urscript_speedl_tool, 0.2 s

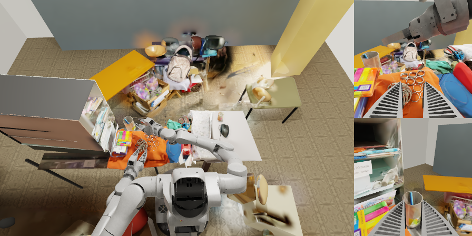R -288 1220 702, -74 40 54, 58 0 81, 31. L -245 1259 502, 19 44 88, 98 0 -21, 42. Camera 1441, -1 86 52, 100 1 0

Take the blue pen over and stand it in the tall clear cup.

speedl(in_tool([0.001, 0.000, 0.005, 0.00, 0.00, 0.00]), a=5) # right
rq_move(185) # right
speedl(in_tool([0.000, 0.000, 0.000, 0.00, 0.00, 0.00]), a=5) # left
rq_move(165) # left
